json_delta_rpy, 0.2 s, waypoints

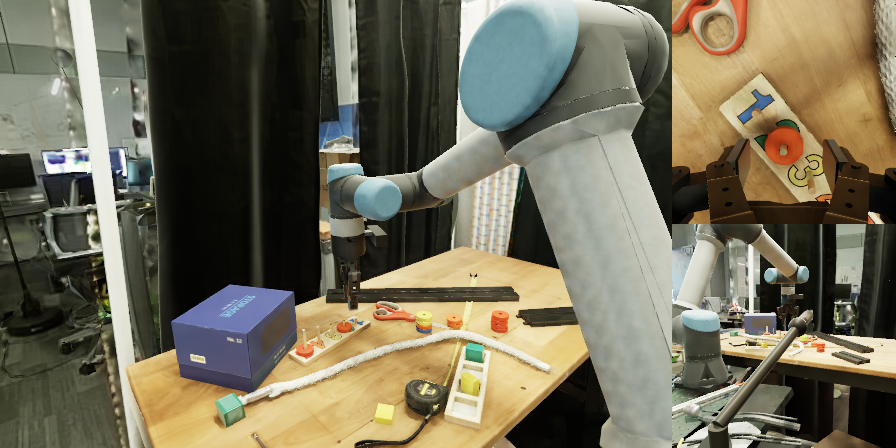R 641 -76 91, 0 0 -100, -80 60 0, 48. Camera 79 500 466, 70 -67 -24, -70 -71 -5

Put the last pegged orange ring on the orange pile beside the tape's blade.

{"arm": {"position": {"x": 13.5, "y": 14.4, "z": 2.0}, "rotation": {"roll": 0.0, "pitch": -0.1, "yaw": -0.5}, "grip": 0.56}}
